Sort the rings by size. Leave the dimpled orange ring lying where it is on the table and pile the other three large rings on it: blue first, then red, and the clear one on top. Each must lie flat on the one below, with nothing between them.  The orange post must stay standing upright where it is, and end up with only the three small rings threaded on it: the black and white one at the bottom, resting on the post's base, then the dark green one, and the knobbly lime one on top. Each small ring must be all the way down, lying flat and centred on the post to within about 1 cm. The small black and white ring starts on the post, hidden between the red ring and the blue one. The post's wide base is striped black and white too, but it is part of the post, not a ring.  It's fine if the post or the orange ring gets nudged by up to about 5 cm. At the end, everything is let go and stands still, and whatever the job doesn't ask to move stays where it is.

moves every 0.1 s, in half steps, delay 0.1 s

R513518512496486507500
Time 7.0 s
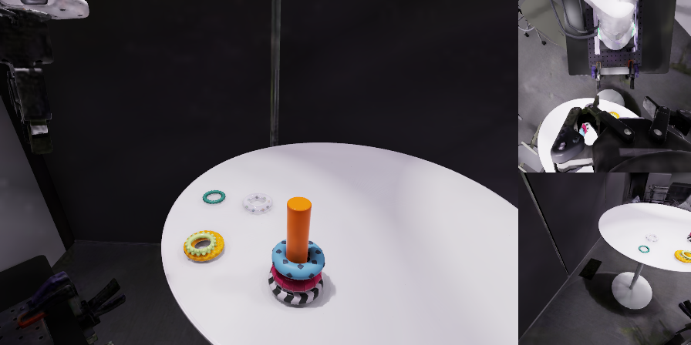C529 R420547349498598478434515574088e345467274

R529538524493472513500
R544556536487460517500
R557568544482452520500
R564568549480450522500
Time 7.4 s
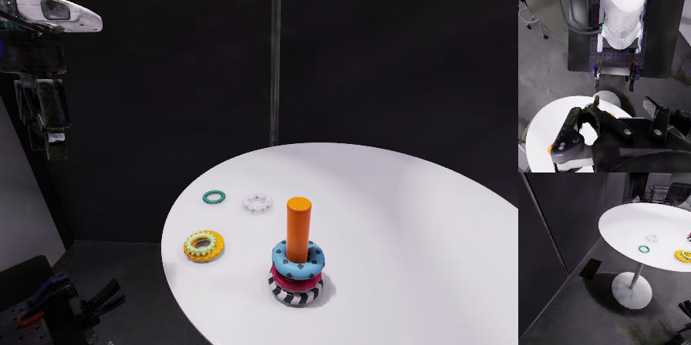C529 R423554352497597474422514562088e351462280

R566566556478450523500
R569562561476450521500
R570562564477450519500
R570562564475448518500
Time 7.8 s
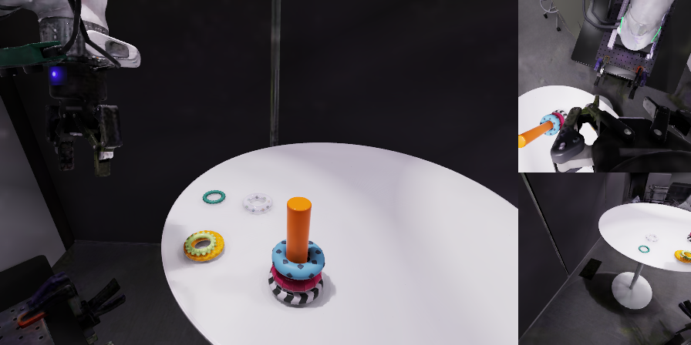C529 R431563357496593463409511539088e366454295

R570562564475448516500
R570564566474450514500
R569564567474450512500
R567564567473450509500
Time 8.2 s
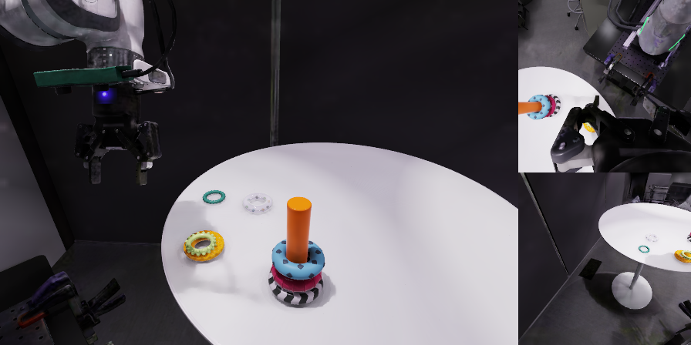C529 R439573364500587450401508513088e382452311

R567566569473450508500
R567566569474450506500
R567566567472450503500
R567566567473450501500
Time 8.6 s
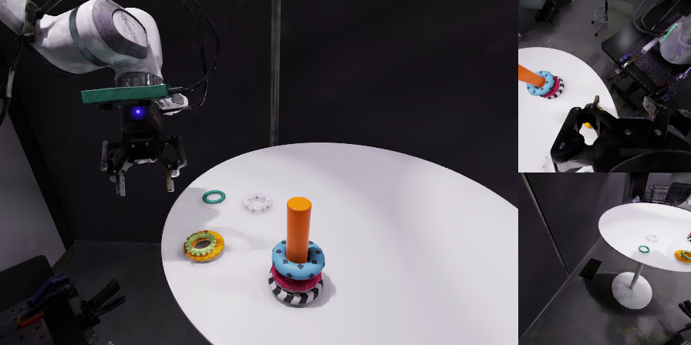C529 R447582371512579440401505487088e393456327

R566566565473452501500
R549548550481466501500
R546542545482470499500
R545534541484470498500
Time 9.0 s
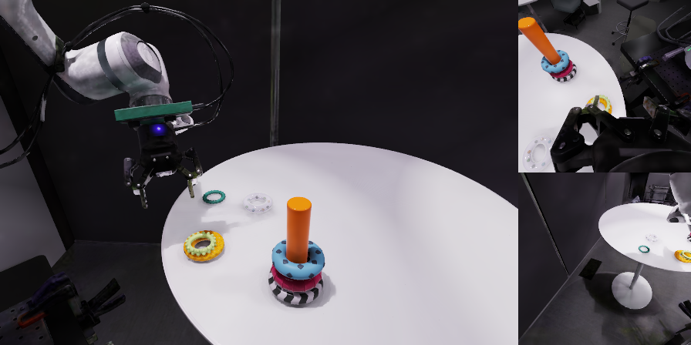C529 R454591377525572435406503467088e401462339

R544530538485470496500
R533522531488478497500
R528520528490484498500
R527516523492488498500
